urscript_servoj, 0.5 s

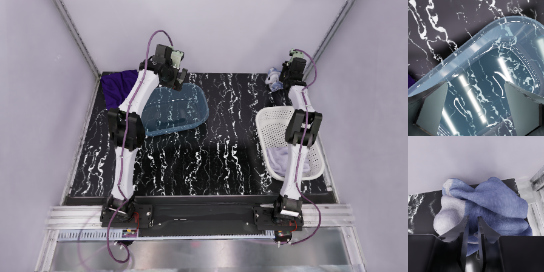R joints -8 152 133 -6 0 0, 703 -411 95, 90 -13 -42, -15 -99 0, 12. L joints -14 134 131 -50 5 6, 551 155 154, 58 -24 -78, -38 -93 0, 80. Camera -147 31 958, 47 -3 -88, 1 -100 4
servoj([-0.1464, 2.6528, 2.3249, -0.1071, -0.0006, -0.0071]) # right
rq_move(218) # right
servoj([-0.2519, 2.3314, 2.2940, -0.8704, 0.0834, 0.1035]) # left
rq_move(17) # left

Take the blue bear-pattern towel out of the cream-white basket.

servoj([-0.1495, 2.6815, 2.3494, -0.0829, -0.0049, -0.0060]) # right
rq_move(255) # right
servoj([-0.2523, 2.3446, 2.2969, -0.8783, 0.0793, 0.1036]) # left
